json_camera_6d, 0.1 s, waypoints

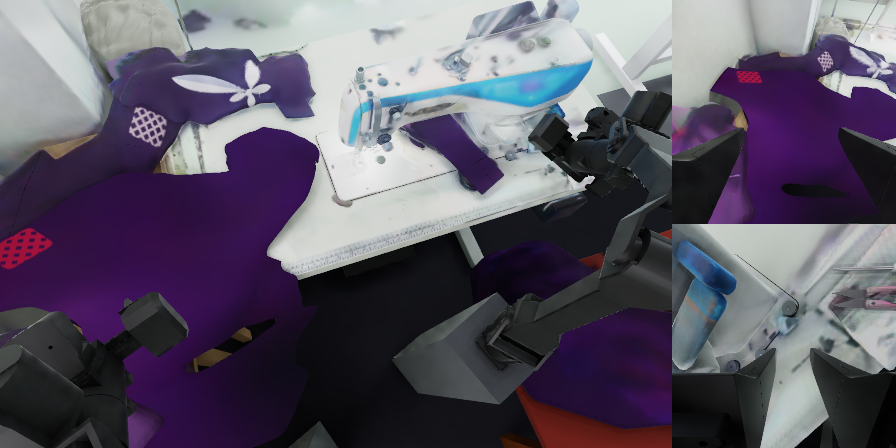R 436 -140 805, -9 -20 98, 81 56 19, 31. L -281 124 464, -47 -34 82, 79 -57 22, 86. Camera 755, 0 -37 -93
{"right": {"position": [0.436, -0.140, 0.805], "rotation": [0.580, -0.807, -0.112, 0.810, 0.556, 0.187], "gripper": 0.031}, "left": {"position": [-0.281, 0.124, 0.464], "rotation": [-0.386, -0.751, -0.536, 0.795, -0.566, 0.220], "gripper": 0.086}}

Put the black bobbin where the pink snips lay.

{"right": {"position": [0.405, -0.144, 0.809], "rotation": [0.273, -0.929, -0.248, 0.956, 0.233, 0.181], "gripper": 0.031}, "left": {"position": [-0.281, 0.123, 0.464], "rotation": [-0.385, -0.751, -0.536, 0.795, -0.565, 0.220], "gripper": 0.086}}
